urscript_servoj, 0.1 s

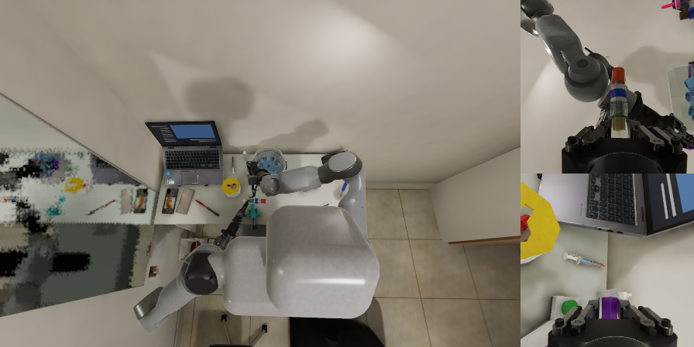R joints 20 79 -97 92 55 -34 27, 536 145 124, 62 42 -66, 72 4 70, 26. L joints 98 -49 -1 -102 77 19 -56, 288 128 229, 83 -47 29, 33 -1 -94, 24. Camera 29 41 1296, 36 2 -93, 2 -100 -2
servoj([0.3488, 1.3734, -1.6880, 1.6000, 0.9589, -0.5855, 0.4682]) # right
rq_move(181) # right
servoj([1.7127, -0.8532, -0.0240, -1.7834, 1.3471, 0.3243, -0.9812]) # left
rq_move(187) # left

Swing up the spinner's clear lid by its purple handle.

servoj([0.3489, 1.3737, -1.6874, 1.5999, 0.9583, -0.5875, 0.4688]) # right
rq_move(184) # right
rq_move(255) # left
